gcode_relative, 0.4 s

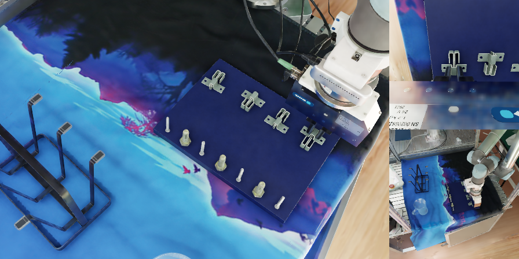R 233 326 39, 0 0 -100, 10 -99 0, 10. Camera 704 390 725, -39 -30 -87, -68 73 5

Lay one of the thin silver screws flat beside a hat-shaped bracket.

G91 G1 X-0.2 Y-0.2 Z-1.5 A0.0 B0.0 C0.0 S25.5
